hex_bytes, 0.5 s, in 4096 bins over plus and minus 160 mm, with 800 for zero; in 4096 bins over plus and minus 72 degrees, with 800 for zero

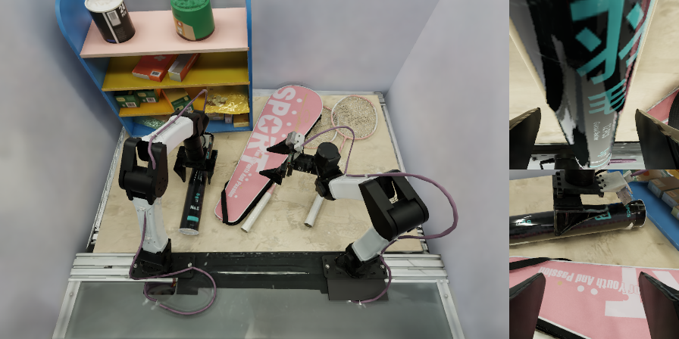R 37 786 472, -96 1 27, 27 -2 96, 85. L -210 902 466, -2 99 -13, 100 1 -7, 85. Camera 954, 0 87 49, 100 0 0

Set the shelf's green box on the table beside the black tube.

80080080080080080000097261D53778BBA4794000
